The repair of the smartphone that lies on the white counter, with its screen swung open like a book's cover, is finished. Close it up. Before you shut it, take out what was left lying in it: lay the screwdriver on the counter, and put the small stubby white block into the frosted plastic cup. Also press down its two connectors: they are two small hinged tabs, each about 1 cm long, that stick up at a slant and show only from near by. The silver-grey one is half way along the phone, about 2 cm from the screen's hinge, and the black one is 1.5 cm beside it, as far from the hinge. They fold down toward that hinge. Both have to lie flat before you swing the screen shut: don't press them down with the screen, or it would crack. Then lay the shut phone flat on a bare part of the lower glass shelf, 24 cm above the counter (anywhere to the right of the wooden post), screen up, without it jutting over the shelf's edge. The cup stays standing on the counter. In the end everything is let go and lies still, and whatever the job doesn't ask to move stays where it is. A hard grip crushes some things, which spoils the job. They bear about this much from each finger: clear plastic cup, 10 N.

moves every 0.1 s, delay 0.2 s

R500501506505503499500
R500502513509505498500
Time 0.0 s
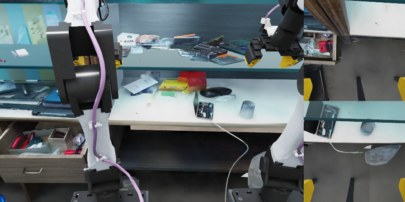C529 R594558414502590543600499498093 L458558409498589545600499505093

R495510515515509498490
R490510515520511498490
R485515512524513498486
R484515514527515498491
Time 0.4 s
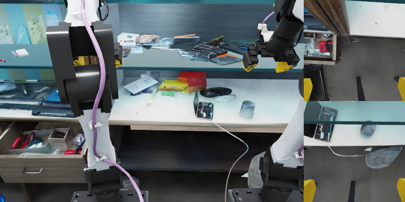C529 R592564416504589546600498495086 L458558409498589545600499505093

R480521516529516499484
R479523518531517499488
R476525522531517501483
R475524525531517502489
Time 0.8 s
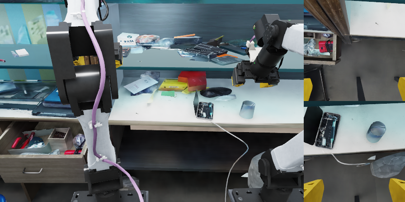C529 R583578415510580559599497488067 L458558409498589545600499505093

R475522531530516503485
R475521534528515504490
R477521540524514504487
R477522543520512504491
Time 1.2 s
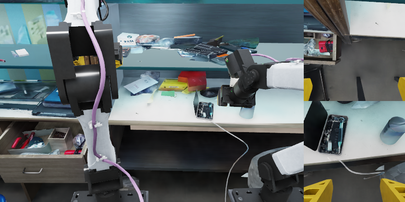C529 R572595418516568572598497482047 L458558409498589545600499505093

R480522543517511503488
R482523540514509502492
R487520529510507500493
R491516519505505499500
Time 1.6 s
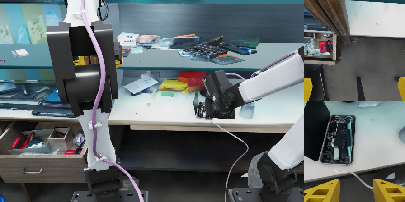C529 R564610428522562576597497475031 L458558409498589545600499505093

R495502513506504500500
R497492511506504501500
R498487510507504502500
R498488509506503501500
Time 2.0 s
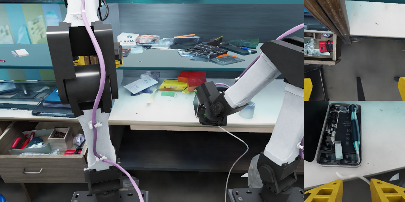C529 R562619431525562575596494473027 L458558409498589545600499505093

R498488508506503501500
R498489508505503501500
R498491507504502501500
R499494505503502501500
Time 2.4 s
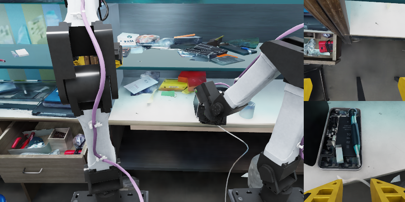C529 R562618432526560576596495472027 L458558409498589545600499505093

R500498502
hold
hold
hold
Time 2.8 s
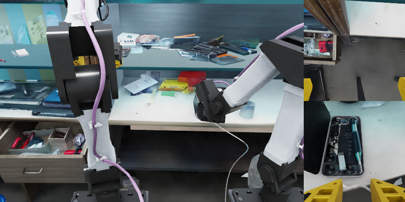C529 R562616434527557578595497469027 L458558409498589545600499505093

hold
R497499511501495500500
R495497522503491500500
R500499536504488500500
R506500546504487500500
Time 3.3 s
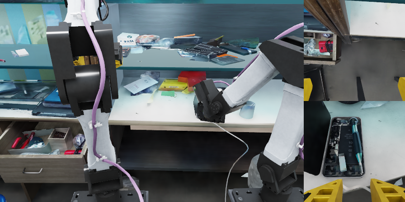C529 R561616435526557578595497470027 L458558409498589545600499505093

R510504547503489500500
R508505544503489500500
R504507534502491500500
R502508526501493500500
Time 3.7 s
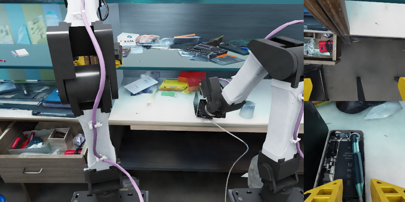C529 R566618447523555580596497474027 L458558409498589545600499505093

R500509518500495500500
R500510514500496501500
R500507509500496501500
R500504505500496501500
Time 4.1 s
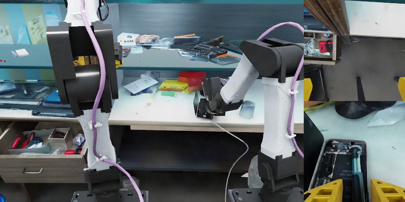C529 R568622455522554581597497476027 L458558409498589545600499505093

R499500504500496501500
R499500503500496501500
R499500503500496500495
R499501502499496500495
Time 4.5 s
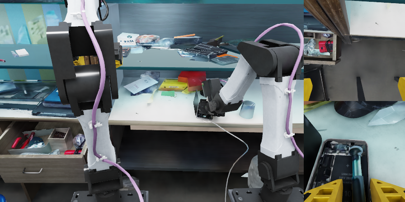C529 R568623456522554581597497476027 L458558409498589545600499505093

R499501501499497500492
R499501501499498500492
R499501500500498500492
R500501500500499500493
